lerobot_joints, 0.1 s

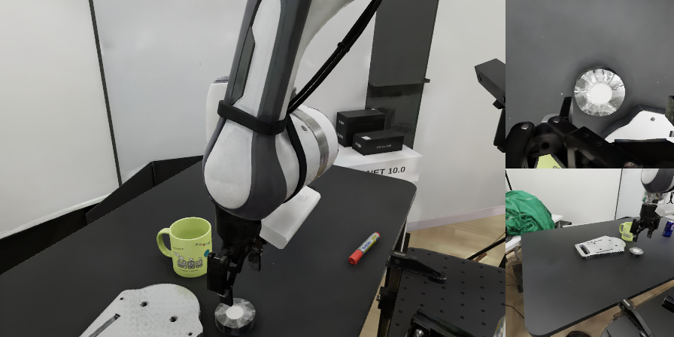R joints -7 15 -2 -155 4 171 -11, 392 -69 96, -1 0 -100, 3 100 0, 88. Camera 155 371 540, 40 -82 -42, -90 -44 0
{"j1.pos": -7.2, "j2.pos": 15.0, "j3.pos": -1.9, "j4.pos": -154.9, "j5.pos": 3.6, "j6.pos": 170.5, "j7.pos": -10.6, "grip.pos": 100}

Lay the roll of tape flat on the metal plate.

{"j1.pos": -9.5, "j2.pos": 21.6, "j3.pos": -1.0, "j4.pos": -151.1, "j5.pos": 3.9, "j6.pos": 173.9, "j7.pos": -12.9, "grip.pos": 100}
